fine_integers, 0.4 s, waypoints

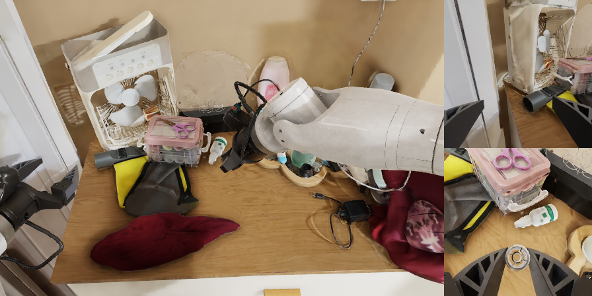R 495 -49 75, 36 41 -84, 75 -66 0, 23. L 461 313 100, 93 -24 -28, -25 -97 -1, 90. Camera 31 -14 661, 65 -2 -76, -2 -100 1
49495,-4856,7527,-25550,-11621,-7542,2285,46069,31338,10019,23777,-3078,17935,8980

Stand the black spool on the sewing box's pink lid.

52680,1442,11979,-25860,-10910,-6851,0,46069,31339,10019,23777,-3078,17935,8980
